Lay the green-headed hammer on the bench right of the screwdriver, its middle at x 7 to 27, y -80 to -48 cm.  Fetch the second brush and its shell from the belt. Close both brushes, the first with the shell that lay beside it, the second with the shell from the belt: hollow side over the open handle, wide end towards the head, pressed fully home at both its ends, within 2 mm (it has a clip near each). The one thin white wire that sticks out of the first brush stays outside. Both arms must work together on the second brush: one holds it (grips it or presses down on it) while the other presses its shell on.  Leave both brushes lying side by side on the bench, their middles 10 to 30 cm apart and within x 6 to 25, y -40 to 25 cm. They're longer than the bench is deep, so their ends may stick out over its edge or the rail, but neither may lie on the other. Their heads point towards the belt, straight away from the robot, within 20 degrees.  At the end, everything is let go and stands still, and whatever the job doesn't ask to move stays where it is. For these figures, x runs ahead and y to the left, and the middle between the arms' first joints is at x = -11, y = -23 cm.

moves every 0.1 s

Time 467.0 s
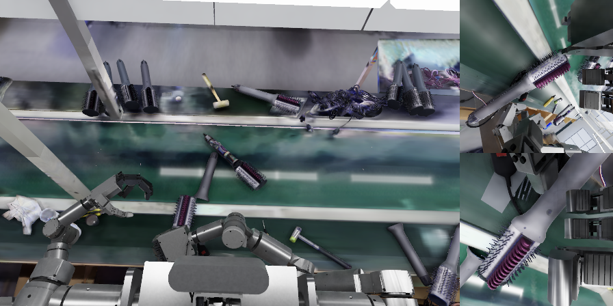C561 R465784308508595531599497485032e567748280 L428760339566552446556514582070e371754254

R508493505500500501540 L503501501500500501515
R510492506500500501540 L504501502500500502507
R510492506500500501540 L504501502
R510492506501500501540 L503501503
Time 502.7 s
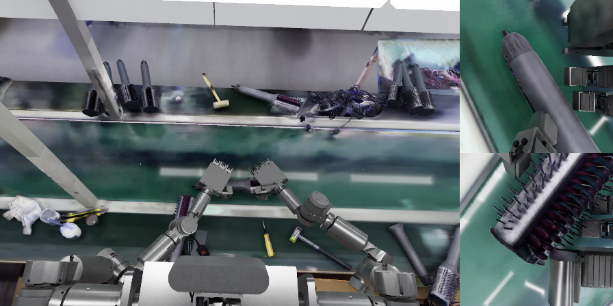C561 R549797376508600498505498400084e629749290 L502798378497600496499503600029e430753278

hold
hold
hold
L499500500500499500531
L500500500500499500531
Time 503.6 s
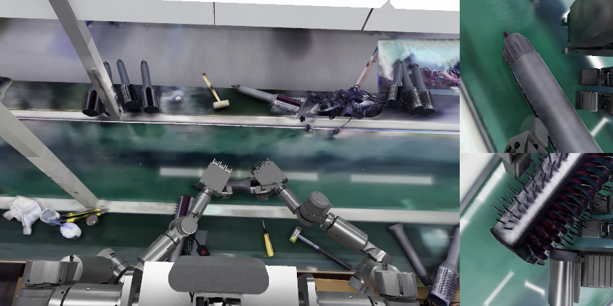C561 R549797376508600498505498400084e629749290 L501798378496600497498503600053e431752277

L502494501500501505500
L503489502500502510500
L505489501499502509500
L504494500499501505500
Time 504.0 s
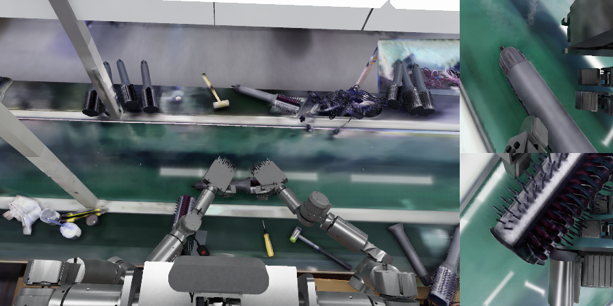C561 R549797376508600498505498400084e629749290 L502794379484599497501503600053e439750274

L502499499
hold
hold
hold
L500502500500500500469
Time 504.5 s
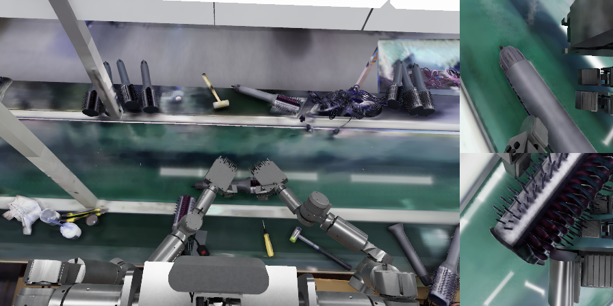C561 R549797376508600498505498400084e629749290 L503794379484599497500503600032e440750273

L500505500500500500469
L500506500500500500511
L500504501
L500504500
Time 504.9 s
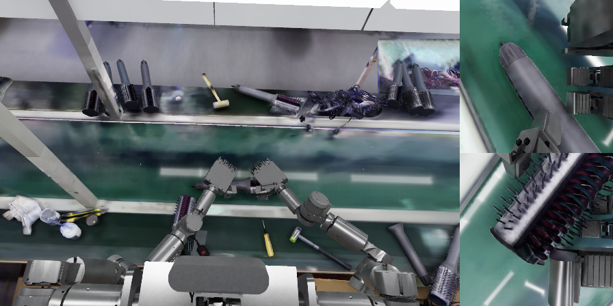C561 R549797376508600498505498400084e629749290 L503796379484599497500503600021e439750275

L500504500
L500503500
L500503500
L500503500
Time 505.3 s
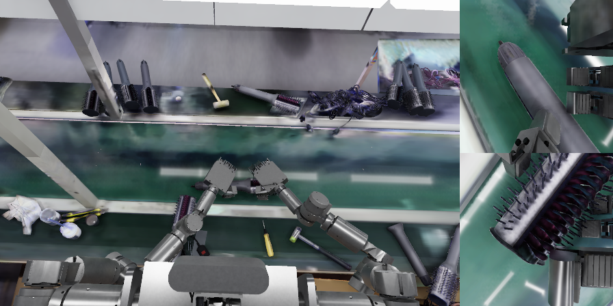C561 R549798376508600498505498400084e629749290 L503797379484599497500503600022e438750276

L500502500
L500503500
L501503500
L501503500
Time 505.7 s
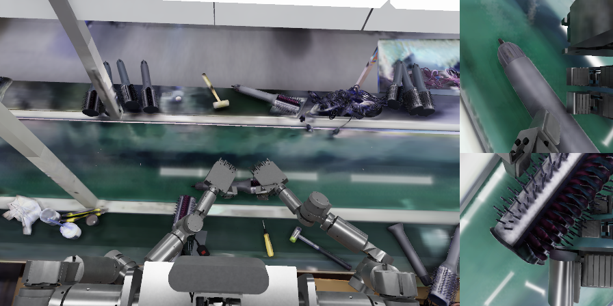C561 R549798376509600498504498400084e629749290 L503798379484599498500503600022e437750277

L500502500
L500502500
L500503500
L500503500
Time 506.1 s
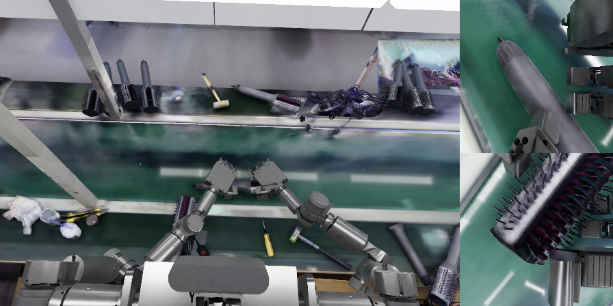C561 R549798376509600498504498400084e629749290 L504798379484599498500502600023e436750278

L500503499
L500504499
L500504500
L499504500
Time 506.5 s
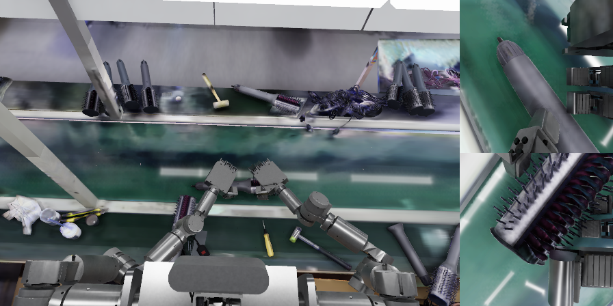C561 R549798376509600498504498400084e629749290 L504798379484599498500502600022e436750278

L500504500
L500503500
L500500500500500500500
L500500500
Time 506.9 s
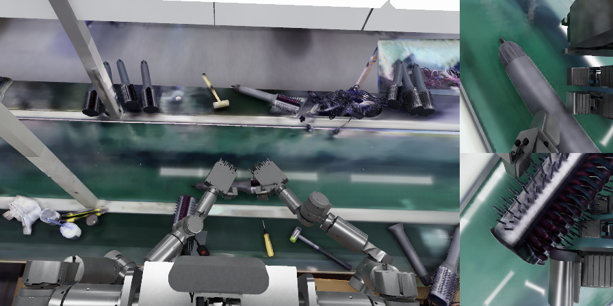C561 R549798376509600498505498400084e629749290 L504798378484599498500502600023e437750277

L500496502
L500495501
Le501500499
hold
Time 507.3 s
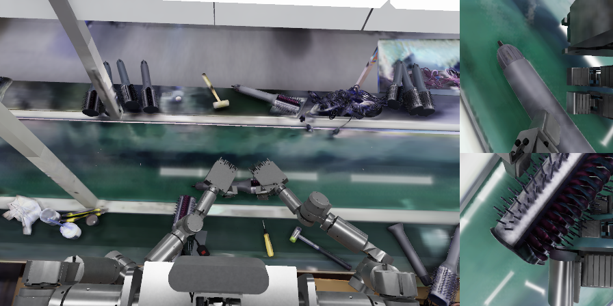C561 R549798376509600498505498400084e629749290 L503797379484599498500502600023e437750276

hold
R500500500500499500538 L497495500500500499540
R500500500500499500538 L494489500500500499540
R501500500500500500535 L494488499500499500518
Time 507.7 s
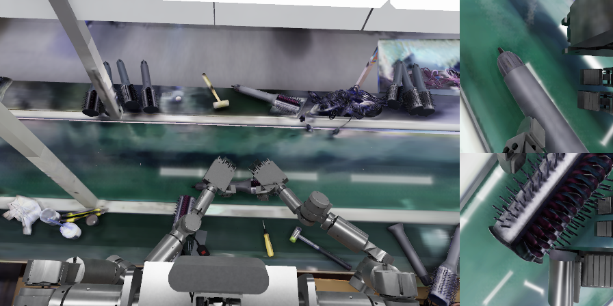C561 R549797377509600499505499400105e629749290 L502794379484599499500501600060e438750274

L495489499
L495488499
L495488499
L495488499
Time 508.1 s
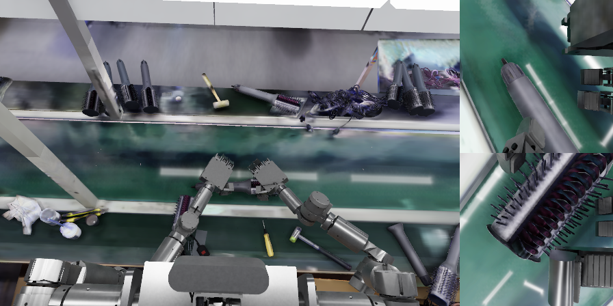C561 R549797377509600499505499400107e629749290 L499788379484599499500501600061e443749268

L496492500
R497501500 L493496500
R494501500499501499500 L489495500
R493501500 L488496499
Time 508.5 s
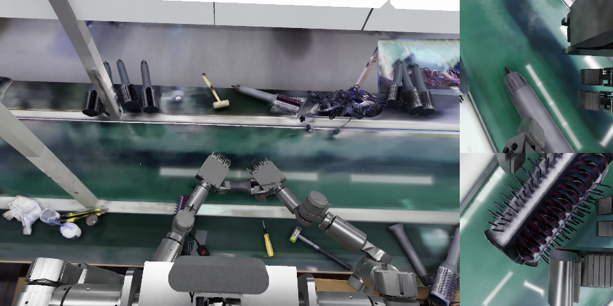C561 R547797376509600498505498400107e627749291 L496786379484599498500502600061e446748265

R493500501 L487496499
R494501501500501499500 L487496500
R494501500e488505497 L487496500
R493501500500501499500e489505496 L487496500
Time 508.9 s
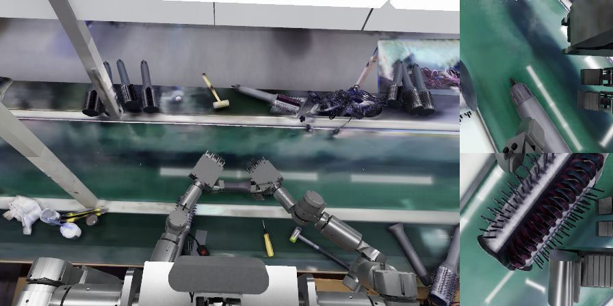C561 R544797377510599499504498400109e624750291 L490784379485599498500502600061e447748262

R494501500 L491497500
R495500501499501500500 L491497499
R494501500 L488497499
R494502500500501499500 L487497500
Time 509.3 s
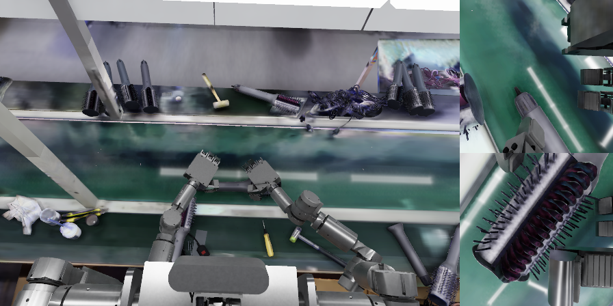C561 R542798377510599497502497400109e620751291 L485782379484599498500502600061e448748261

R494501500 L487496500
R494501500499501500500 L487496500
R493501501499501499500 L487497500
R493501501 L486497500
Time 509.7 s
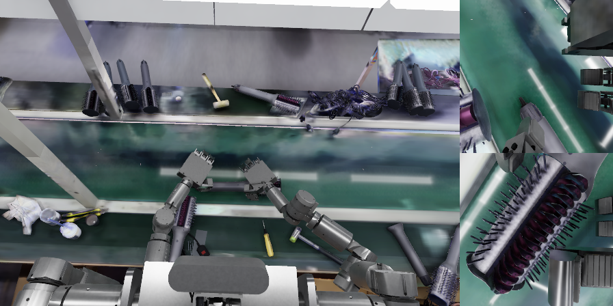C561 R539798377511599496501496400109e617751291 L480781379485599498500502600061e448748260

R495500500500501500500e490504495 L490497500
R496501500e490505495 L490497500
R493502499499501500500 L488497500
R493501500 L486497500
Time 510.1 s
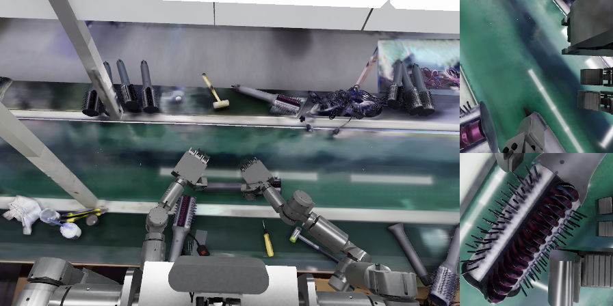C561 R536799377512599496500496400110e613752291 L475779380485599498500502600061e447749260

R493501501500501499500 L486497499
R493501501 L487496499e492505501
R494500500500501499500 L487496500e492505502
R494501500 L486497500
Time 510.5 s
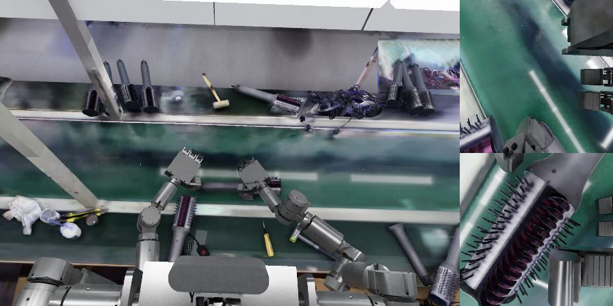C561 R534799378513599495498496400110e609753291 L469778379485599498500502600061e445750260

R495501500499501500500 L490497500
R495501500 L490497500
R494501501500501499500 L488497500
R494501501 L488497500
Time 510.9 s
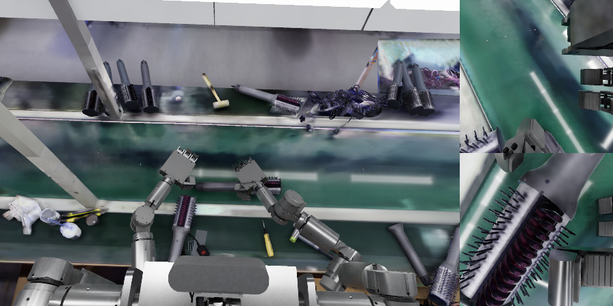C561 R531800378514599495497495400110e606753291 L464777379485599498500502600061e444751260

R494501500500501499500 L489497500
R495501500 L489497500
R496500500 L490497500
R496500500499501500500 L492497500
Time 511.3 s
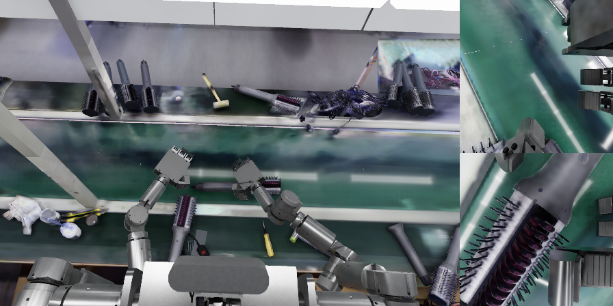C561 R529800378515599494496495400110e603753291 L459776379485599498500502600061e442752261

R496501500 L493498500
R497501501 L493498500
R497500501 L494498501
R497500500500501499500 L495498501
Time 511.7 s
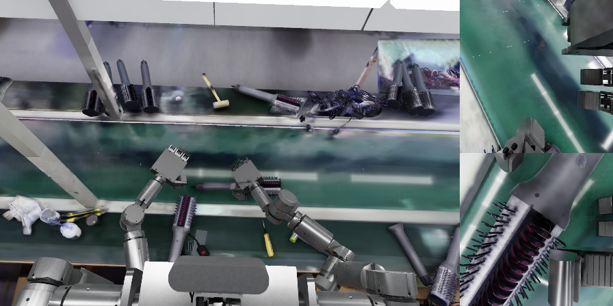C561 R528800378515599493495494400110e601753291 L457775380485599498500502600061e441753261

R496501500e491501497 L497499500
R496501500
R496500500
R496500500500501500500
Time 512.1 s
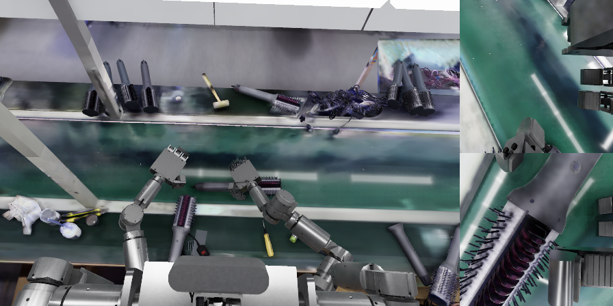C561 R526800378516599493494494400110e598753291 L456775380485599498500502600061e441753262

R496501500
R497501500499500499500
R498500501
R498500501
